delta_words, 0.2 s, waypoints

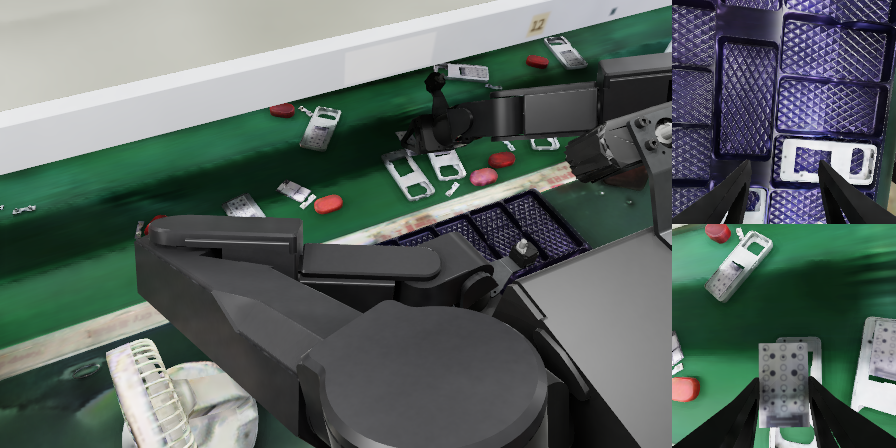R 153 653 756, -50 72 49, 85 28 45, 37. L 200 636 350, 34 94 9, 47 -8 -88, 51. Camera 747, 0 77 64, 100 0 0

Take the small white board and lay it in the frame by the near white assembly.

R left 6 down 5 away 4 cw 1 tipright 6 close 4 L right 7 down 12 near 45 tipnear 1 cw 3 tipleft 4 open 2
